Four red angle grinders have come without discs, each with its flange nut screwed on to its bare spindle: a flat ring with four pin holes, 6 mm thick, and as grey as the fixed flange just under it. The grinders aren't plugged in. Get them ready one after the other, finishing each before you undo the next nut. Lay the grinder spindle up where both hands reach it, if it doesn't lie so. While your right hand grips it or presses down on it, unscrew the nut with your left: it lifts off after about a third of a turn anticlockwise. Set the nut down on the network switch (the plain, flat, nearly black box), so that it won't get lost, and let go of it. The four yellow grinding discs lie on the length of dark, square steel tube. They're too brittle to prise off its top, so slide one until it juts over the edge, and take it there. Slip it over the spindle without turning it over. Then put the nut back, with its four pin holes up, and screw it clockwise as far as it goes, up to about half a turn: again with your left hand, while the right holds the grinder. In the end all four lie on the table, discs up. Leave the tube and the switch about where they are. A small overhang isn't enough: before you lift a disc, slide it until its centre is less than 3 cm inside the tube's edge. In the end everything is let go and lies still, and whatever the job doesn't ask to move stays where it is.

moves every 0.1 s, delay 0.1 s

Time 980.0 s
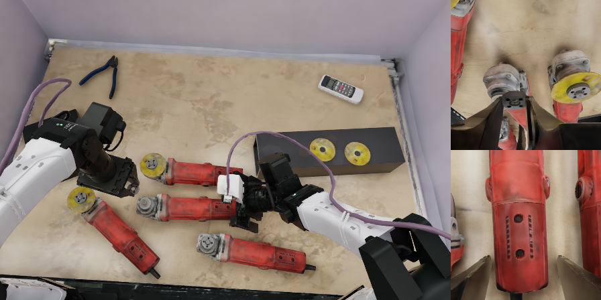C566 R509702298423564504505500600074 L445684307501600500535500594027

R497497498500497503500 L435509535500561501490
R497497497500497503500 L433507539502565500490
R497497497500497503500 L432507543504566500490
R497497497500497503500 L431508544505566501490
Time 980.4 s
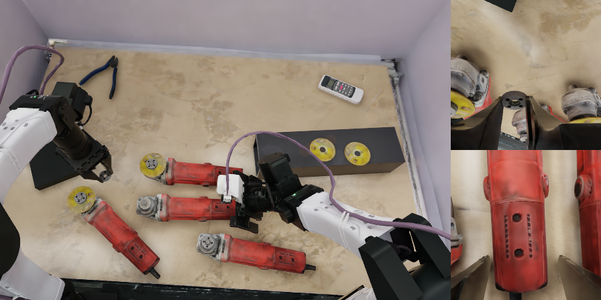C566 R509702297423563503504500600074 L423691320501600497579501561027

R502495492497498500500 L437511542505558501490
R506493487494498497500 L442513541506549502490
R504476493497499499500 L459514528504535502490
R498456502502499502500 L473514516503524501490
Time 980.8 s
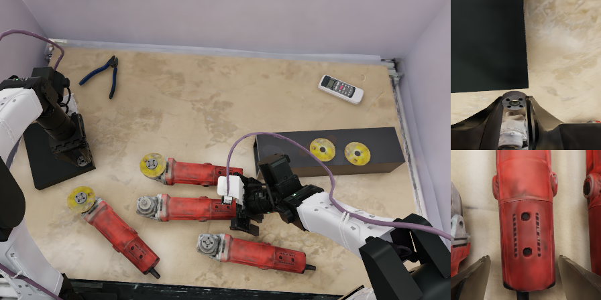C566 R510701294424565499504505600074 L408699330501600498596499527027

R498457503502499502500 L485508508502515501490
R502468497499499499500 L491503505502510501490
R517481485491500492500 L493500504502507501490
R530484478485501487500 L494499503501506501490
